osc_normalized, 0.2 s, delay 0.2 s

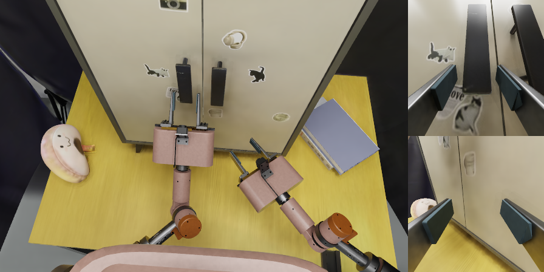R 418 -83 302, 79 61 -3, 61 -79 0, 62. L 465 70 470, 76 -1 65, -2 -100 0, 51. Camera 60 1 1103, 44 3 -90, 7 -100 0

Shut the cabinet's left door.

[0.000, 0.000, 0.000, 0.000, 0.000, 0.000, -0.60, -0.141, 0.001, -0.125, 0.000, 0.000, 0.000, -0.32]
